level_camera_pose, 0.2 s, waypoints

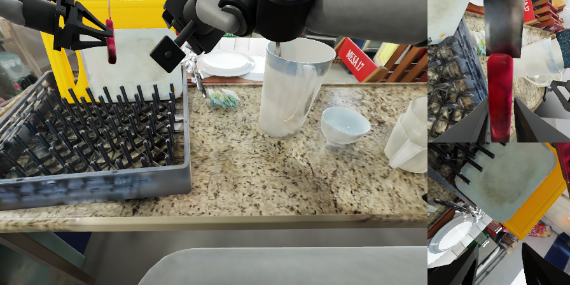R -66 151 465, -47 53 70, -68 -73 9, 44. L -237 168 494, 78 48 40, 60 -76 -26, 25. Base. Camera 447, 0 71 71, 100 -1 0
R483538366453553570432427509044 L441542374578548540560424474025 B500500500

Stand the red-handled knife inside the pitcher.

R480537365452550572429430501045 L444541376581544539556422472020
